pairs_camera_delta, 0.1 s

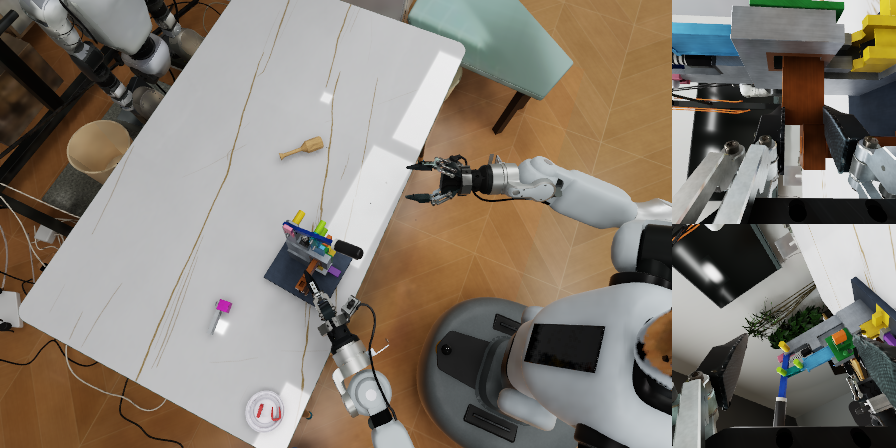R 174 -100 1025, -100 3 4, 5 76 65, 85. L -68 124 1012, -48 -82 31, 3 34 94, 31. Camera 1100, 0 -31 -95

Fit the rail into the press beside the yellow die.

R: position x=+0 y=+0 z=+0 rotation rx=-0.1 ry=+0.1 rz=+0.0 grip=+1 | L: position x=+0 y=+0 z=+0 rotation rx=-0.1 ry=+0.0 rz=-0.1 grip=+12
